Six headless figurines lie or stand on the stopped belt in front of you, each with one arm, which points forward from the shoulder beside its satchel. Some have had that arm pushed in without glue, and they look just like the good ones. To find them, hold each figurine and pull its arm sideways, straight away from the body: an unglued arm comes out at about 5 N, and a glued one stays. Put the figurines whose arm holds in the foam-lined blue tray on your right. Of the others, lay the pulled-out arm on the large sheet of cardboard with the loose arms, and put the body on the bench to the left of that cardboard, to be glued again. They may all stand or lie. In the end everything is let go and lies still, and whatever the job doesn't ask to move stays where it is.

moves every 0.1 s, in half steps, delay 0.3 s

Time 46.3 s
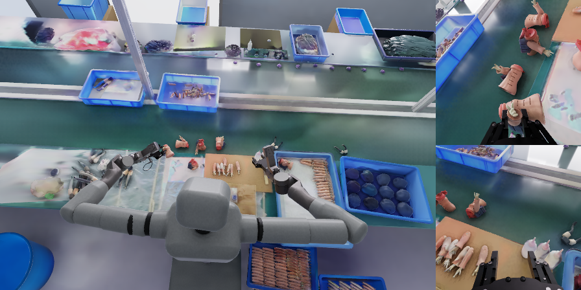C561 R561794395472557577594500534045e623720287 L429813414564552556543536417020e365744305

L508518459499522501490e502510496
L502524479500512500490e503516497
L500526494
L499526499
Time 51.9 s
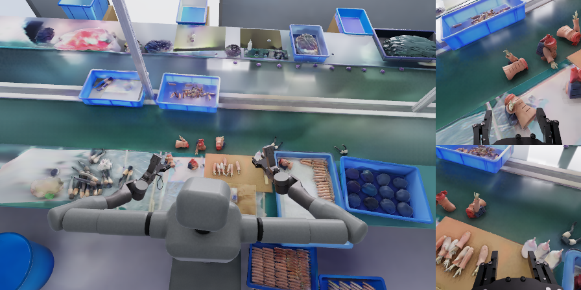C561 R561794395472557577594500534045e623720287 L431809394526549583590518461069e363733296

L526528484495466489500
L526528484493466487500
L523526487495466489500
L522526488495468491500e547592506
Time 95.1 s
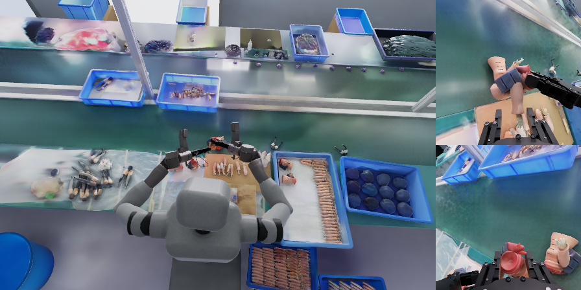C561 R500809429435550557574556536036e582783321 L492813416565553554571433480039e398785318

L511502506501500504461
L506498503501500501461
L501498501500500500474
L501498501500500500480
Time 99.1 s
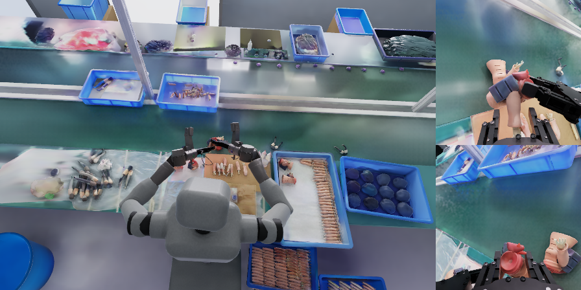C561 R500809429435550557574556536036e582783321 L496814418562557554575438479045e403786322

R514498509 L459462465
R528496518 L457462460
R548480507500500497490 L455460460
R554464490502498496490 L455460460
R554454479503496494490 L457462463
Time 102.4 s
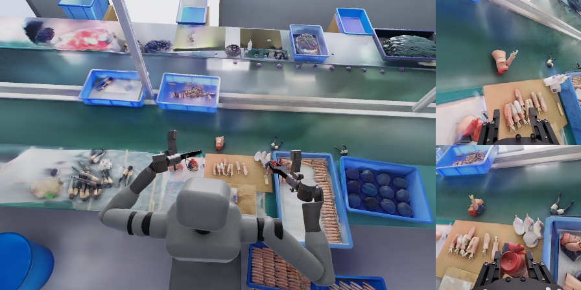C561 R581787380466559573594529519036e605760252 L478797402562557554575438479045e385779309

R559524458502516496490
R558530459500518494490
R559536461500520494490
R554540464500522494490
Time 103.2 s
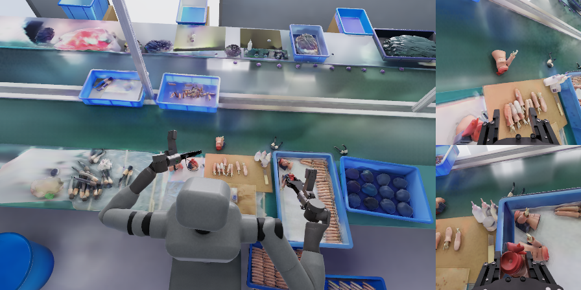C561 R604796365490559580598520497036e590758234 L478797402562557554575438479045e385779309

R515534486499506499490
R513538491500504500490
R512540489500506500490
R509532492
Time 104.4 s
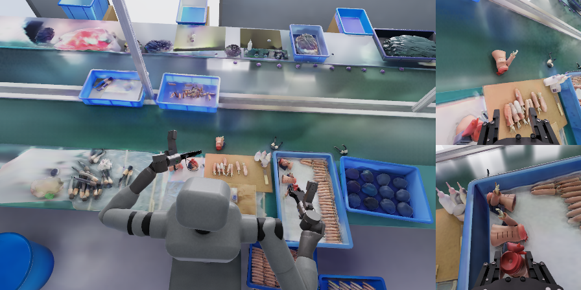C561 R613813358502559581597518484036e584759230 L478797402562557554575438479045e385779309

R500504500
hold
hold
hold
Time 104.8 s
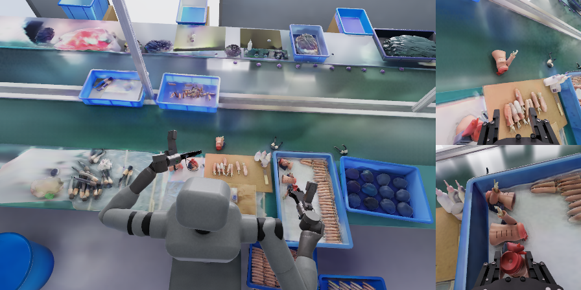C561 R613815358502559581597518484036e584760230 L478797402562557554575438479045e386779310

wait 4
R501502499497500500535 L514512512500502511500
R501502499497500500535 L528522524498506521500
R500500500500500500530 L547524535498512527500
R501498501501500499511 L551526543498512530500
L555528544499512531500
L555530544498512532500
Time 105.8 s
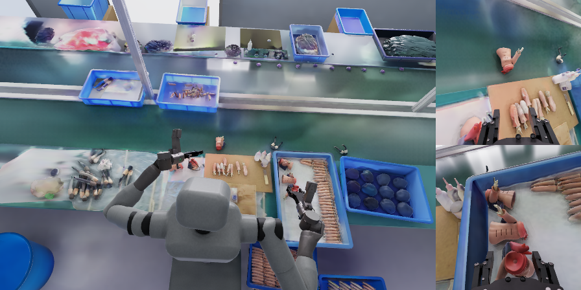C561 R613815358502559580597517484063e584760231 L480802405556565552582446478045e391780316

R499488484 L554530543498512532524
R498476469 L555528541498512532524
R490462460500498500500 L554530543496512534516
R484456460500494500500 L554530543496512534500e574442579
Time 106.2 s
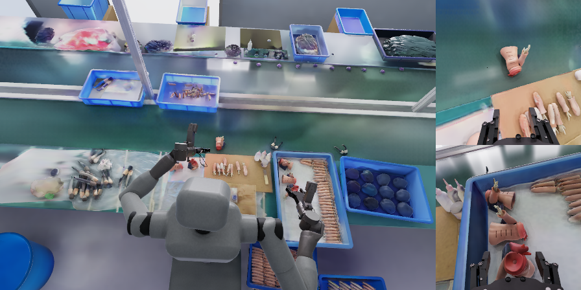C561 R613815358502559581597517485069e583759230 L490809413543578546590466473049e405779333

R468462489502486496500 L547526538498512530500e563436570
R454472518502480493500 L536522538499510528500
R445478541503476494500e525514518 L530518529501508521500
R445482546503476494500e532520525 L525512521501506516500
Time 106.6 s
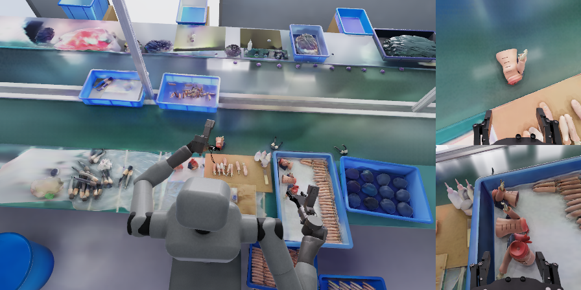C561 R610808351500559581598517488069e580754225 L500816420527587540593487466068e420773346

R446482551504478496500 L512506510500502508500e513458526
R445482552503476494500 L507498504e495456524
R446484551503476494500 L494494508
R445484549503476494500 L497496506
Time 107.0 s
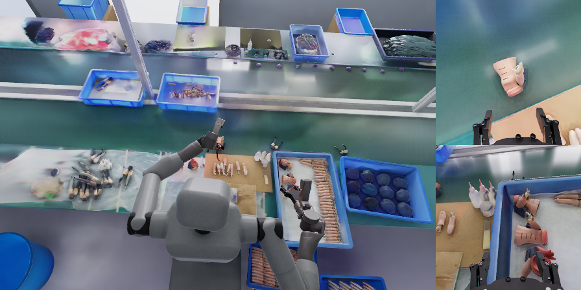C561 R600804358490558581599514503069e584754228 L505820425517591539592499462068e430766353

R445484549503478494500
R446484551503480494500 Le494476511
R446484551503480494500 Le491470514
R445484549503482494500 L494496505
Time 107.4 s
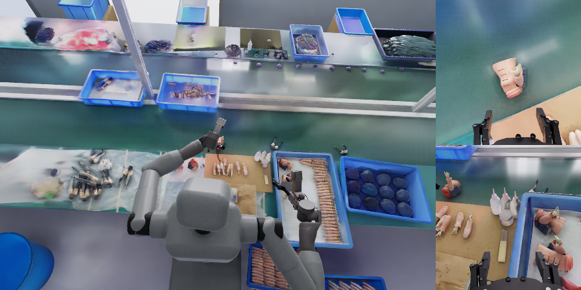C561 R590802368479558579598510519069e594756236 L505820426516591539592501462068e430761356

R447484549502484496500
R446484548503486497500
R447482549503490494500
R449486545503494494500 Le494478508
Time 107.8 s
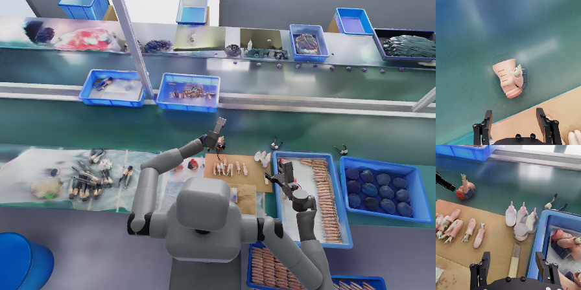C561 R578799378470558576594506532069e604758247 L505819426516590540592501461068e429758357

R464486531503494497500e516512540 Le494476508
R468488524503498497500 L497498503
R474488527
R468488524
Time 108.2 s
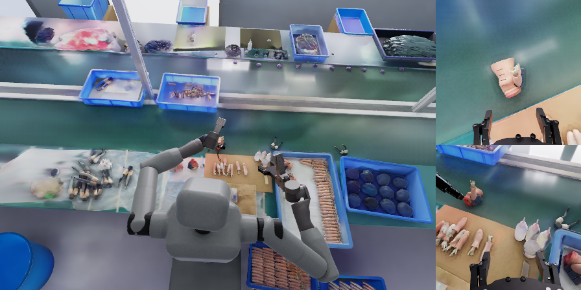C561 R570797386469558575593503536069e609759257 L505820426516591539592500462068e429756358

R475490520501500499500
R482492516
R483492514501500499500
R487492512 Le497484506
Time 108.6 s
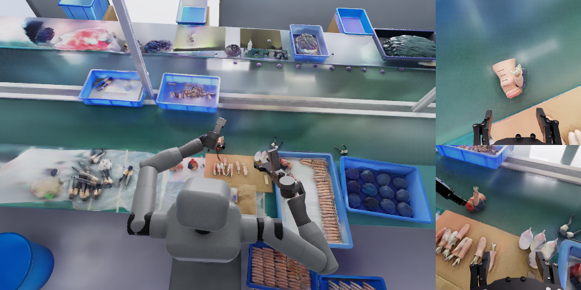C561 R565796390470558576594502535069e611761264 L505820426516591539592501461068e428755358

R485494511501500499500 Le497484506
R487494509 L497498503
R486494508
R488494508501500499500
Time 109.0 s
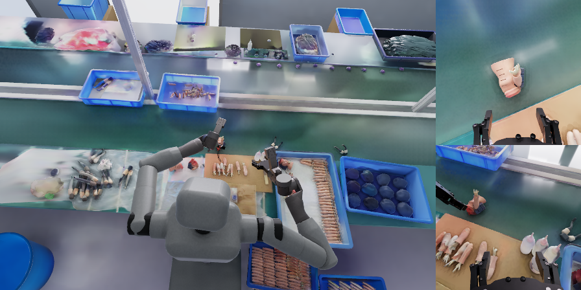C561 R563795393471558576594501534069e612762268 L505820426516591539592500461068e428754359

R494494505
R496496501
hold
hold
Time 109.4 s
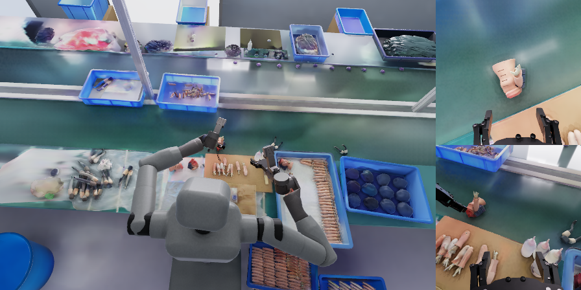C561 R561795394472558577594500534069e612763270 L505820426516591539592501461068e428753359

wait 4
L504520507487500504500
L507538516476500509500
L508548523477498511500
L508552523481496509500
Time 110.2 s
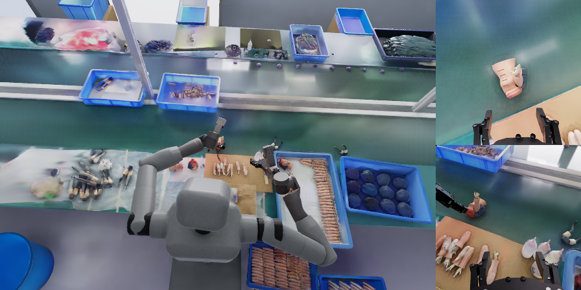C561 R560794394472557577594500534069e612763271 L505821426516592536592500461068e432752359

L502550517488498508500
L501544513496498504500
L500534508
L500528503
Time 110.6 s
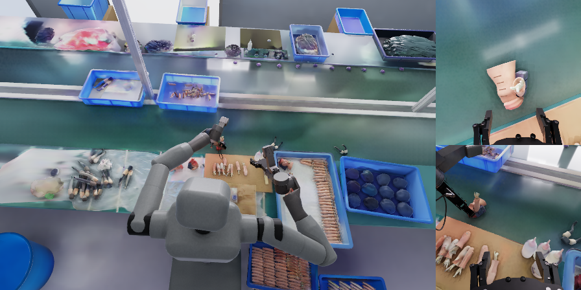C561 R560794394472557577594500534069e612763271 L507830429511597523592499461068e445751359

R490500504501496499500 L500516500499500501460
R480502508503490497500 L499508499499500501460
R474504510504486496500 L499504499501500501460
R473506515503484494500 L500502497501500501462e500490503
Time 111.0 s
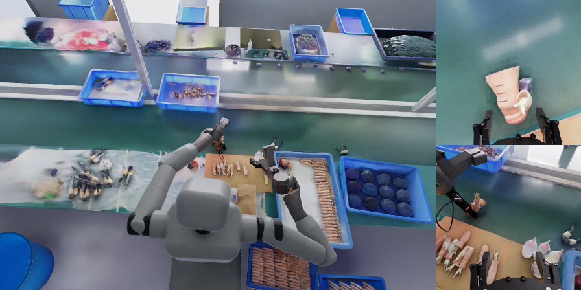C561 R560794395472557577594500535069e613763271 L508836431510597522593499462063e452751358

R467506514504482493500 L500502497500500500462e501488504
R465502519507480493500 L494500503500502503462
R464504517506480495500
R467504517504480493500
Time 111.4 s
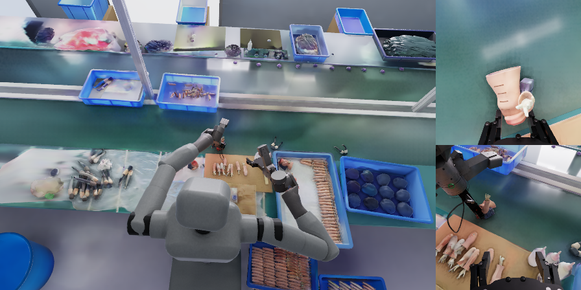C561 R554795397465556575589496544069e615760276 L508836431510597522593499463038e453750358

R464504517504480493500 L502482493
R464502520506482495500 L500464489
R464500520507482496500 L497454494510512496490
R463500519506480495500 L495456494516524493490
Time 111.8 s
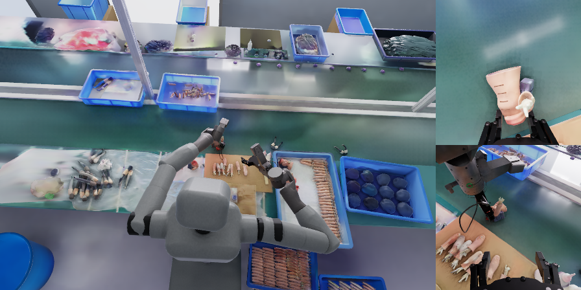C561 R546796399457555571581490557069e616759283 L507836431509597522593500462037e451749358

R463502519504480496500 L489470494519530494490
R463502521504482496500 L489482497520530492490
R463502521506482495500 L487490495519530494490e429476503
R461500520507480496500 L485494495517530495490e436474499
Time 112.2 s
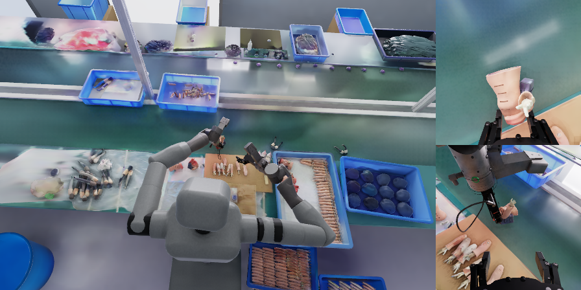C561 R537797403448554566570483569069e614763290 L507827430516594530587502450037e437747361

R463500519507480496470 L483494497519530496490
R463502519506480495470 L483496497519530494490
R460502518504480496480 L485498495519530494490
R461502520504482496495 L482498495517530495490
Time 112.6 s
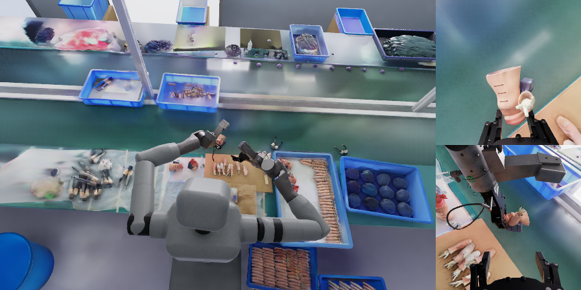C561 R531798406442554561560478577064e612766297 L505825430526589538576505435037e425744361

R463502519506482495500 L485498495517530495490
R460502518506480495500 L482498498517528495490
R461502520506480495500 L480500497517528495490
R461502520504482496500 L480500497517530495490
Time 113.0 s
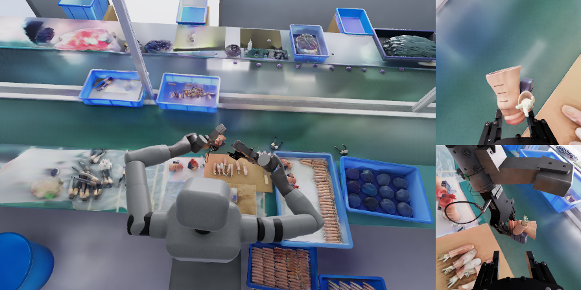C561 R523799409436554554548473584040e608768305 L504823429540581543560513421037e414742359

R463504519504482496500 L480502497517530495490
R463506519504482496500 L480502499519528496490e469506485
R464508520504486496500 L480502499519528496490e472508485
R467506517503488497500 L483502497513524493490
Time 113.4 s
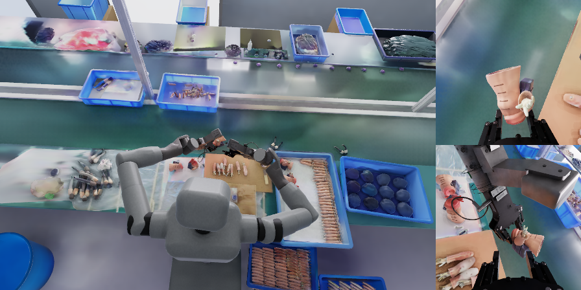C561 R515799412431555547534468588040e604770313 L502821429554572544542523412037e407740357

R477504511501492499500 L482506498507514499490
R483506511 L483508499507514499490
R483510508500498500500 L489504500509516497490
R484510507 L483508502507512499490
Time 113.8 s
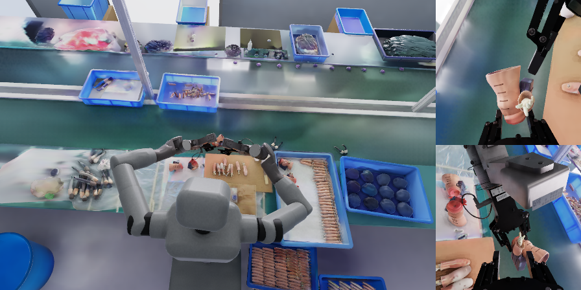C561 R508801415428556541524464590040e599771319 L500820429565563542526533409037e402740354

R490508507 L486508500506510500490
R491508505 L487508498504510499490
R490508507 L487508498504510499490
R489508505 L486508500504510502490
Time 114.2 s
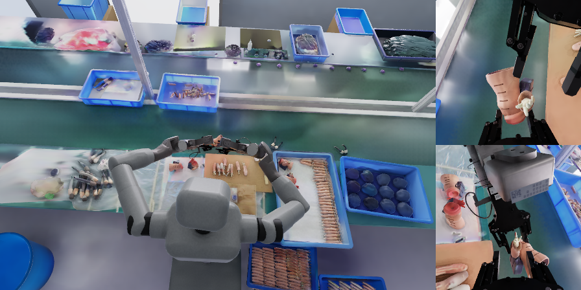C561 R506802416428556541523464590040e597772321 L499819429570559539517540410037e400741354

R489506505 L489508500503508500490
R494504503 L490506501
L492508500
L493508498
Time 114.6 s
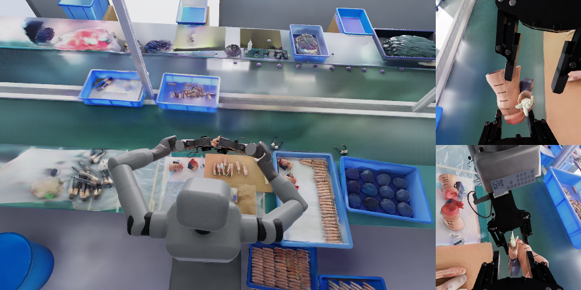C561 R504804417428556540523464590040e596772323 L498819429574556536511544411037e400741353

L493508498
L493508498
L494504500
hold
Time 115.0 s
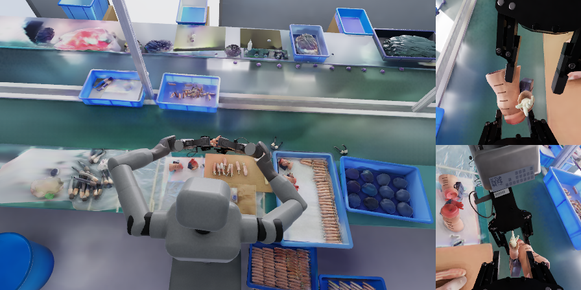C561 R503804418428556540523464590040e595772323 L498819429575556536510544411037e400741353

hold
hold
hold
R486510508501500499500
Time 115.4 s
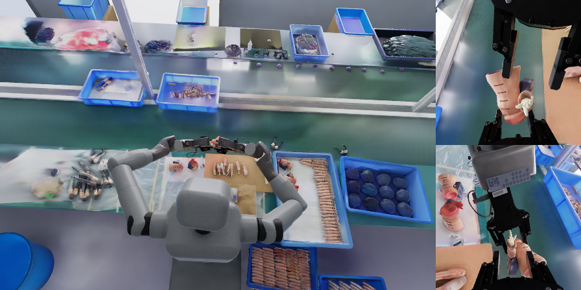C561 R503804418428556540523464590040e595773323 L497820429575556536510543410037e400741353

R473520515504502499500
R468522513
R471522510501502501500
R477518511
R481516506
R490510504501500499460
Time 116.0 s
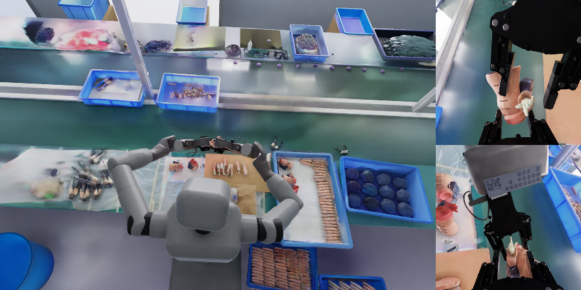C561 R499807421428555543524462589040e591774325 L497820429574556536510543410037e400741353

R497502503501500499460
R499500499500500500473
R500498500500500500486
R500498500500500500486
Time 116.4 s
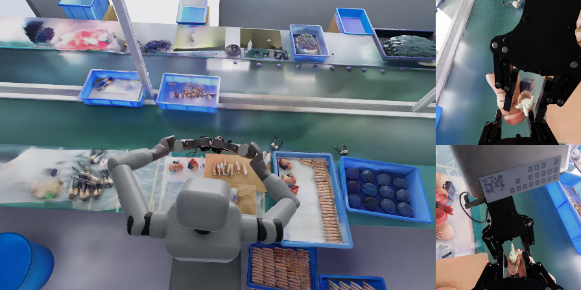C561 R496810422429555544525461589021e589776326 L497820429575556536510543410037e400741353

R500498500500500500486
R499500493
R499504487
R498506483
R498506483
R496506484
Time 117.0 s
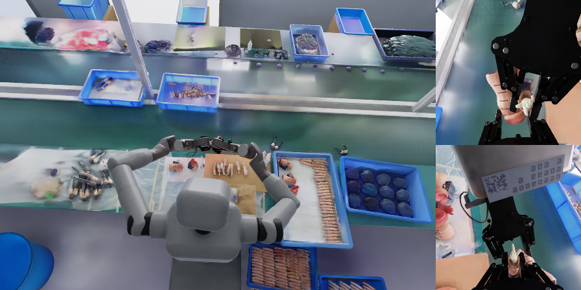C561 R496810421429555544525461589014e589776325 L497820429575556535510543410037e400741353

R496504487
R498506486
R498508483
R498506486
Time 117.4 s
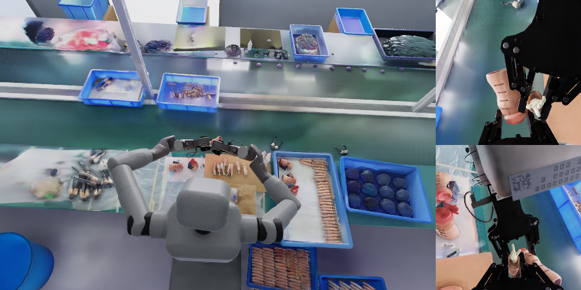C561 R496811419429555544525461589014e590776324 L497820429575556536510543410037e400741353

R497504491 L500500503501500501468
R497504491 L500500503501500501468
R499502496 L504500496500502500468
L504500496
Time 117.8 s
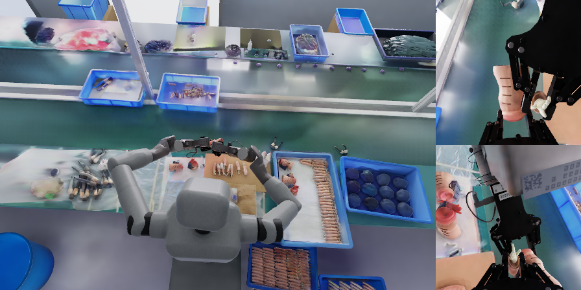C561 R496811418429555544525461588014e590777323 L497820429574556536510543410032e400741353

L504500496
L503500497
hold
hold
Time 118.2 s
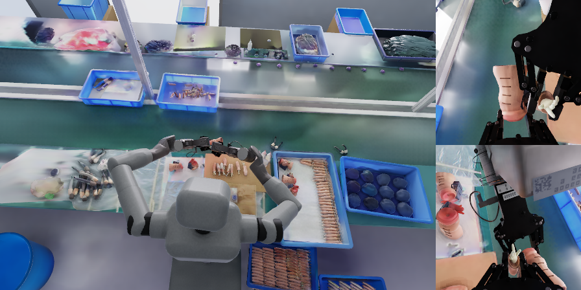C561 R495811417429555544525461589014e591777322 L497820429574556536510544411032e400741353

hold
R511498479
R520496460
R534496452499506501490
R540496449497510503490
R552502459493520501490 L485500492
R559508472489528502490 L469500485
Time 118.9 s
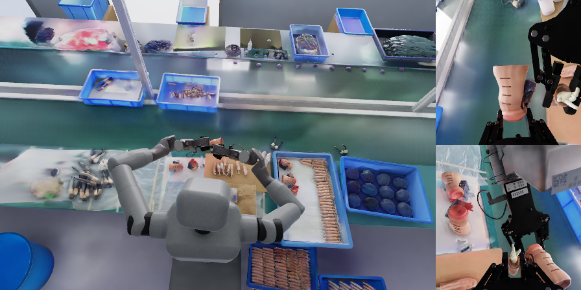C561 R498811412429555544525462589014e594776318 L497820429574557536510544411032e400741353

R560510482487532504490 L447500481497494500490
R558512486487534504490 L438498478496492501490
R558510489487534504490 L431494477490486504490
R557510488487532504490 L430492478486480505490
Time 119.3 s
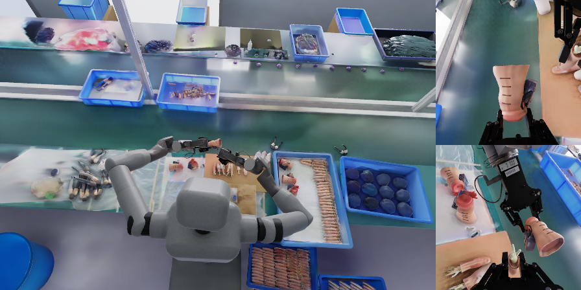C561 R508812405435557551540468586014e601776307 L494820427574557535510543410032e397740351

R558510489487534504490 L431488479484476504490e448488456
R558512489487534504490 L434488479483476505490e452492455
R557510488487532504490 L436486478481474504490
R557510488487534504490 L436486478481474504490
